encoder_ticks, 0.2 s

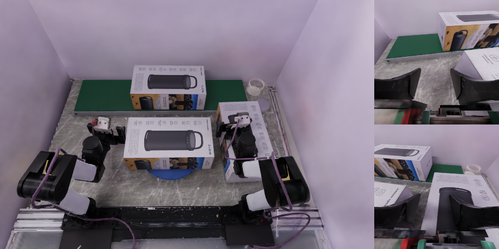R joints 8 81 14 65 0 -1, 369 -256 138, 99 14 -3, 14 -99 1, 84. L joints -9 88 12 70 0 0, 364 245 108, 98 -16 -9, -15 -99 1, 85. Camera -184 -18 956, 55 -6 -83, -4 -100 5
2135,2975,2208,2789,2045,2042,84,1941,3045,2189,2842,2043,2045,85

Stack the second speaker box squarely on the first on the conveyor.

2133,2971,2209,2772,2019,2041,85,1941,3045,2189,2841,2043,2045,85
